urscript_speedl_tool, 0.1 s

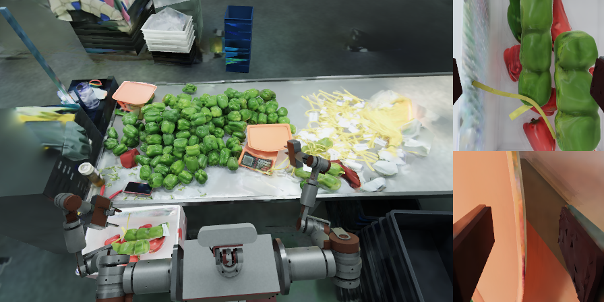R 344 1240 860, -20 67 72, 18 74 -65, 35. L -605 1229 428, 44 90 4, 7 1 -100, 72. Camera 1368, -2 82 57, 100 3 0

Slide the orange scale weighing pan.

speedl(in_tool([-0.001, -0.004, 0.013, 0.00, 0.00, 0.00]), a=5) # right
rq_move(150) # right
speedl(in_tool([0.000, 0.000, 0.000, 0.00, 0.00, 0.00]), a=5) # left
rq_move(40) # left
